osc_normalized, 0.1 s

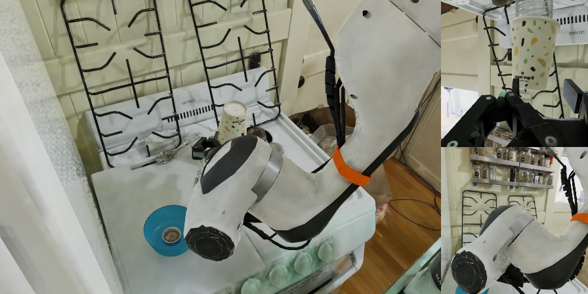R 484 192 192, 70 -66 -27, 68 73 1, 53. Camera 31 548 681, 60 -44 -67, -59 -81 0

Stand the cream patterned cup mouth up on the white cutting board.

[0.005, -0.011, -0.006, -0.027, -0.028, 0.006, -0.20]
